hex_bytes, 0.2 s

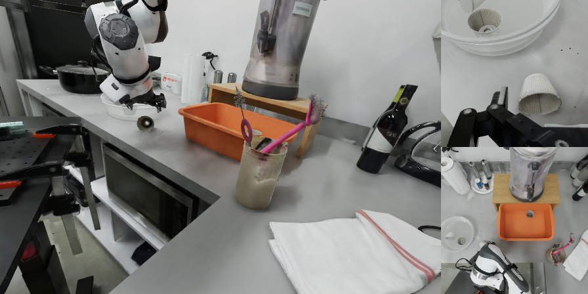R -242 214 692, -13 67 73, 99 1 17, 89. Camera 299, 6 42 91, 99 -14 0

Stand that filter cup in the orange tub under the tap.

7837FD8AB80B7F57DD007
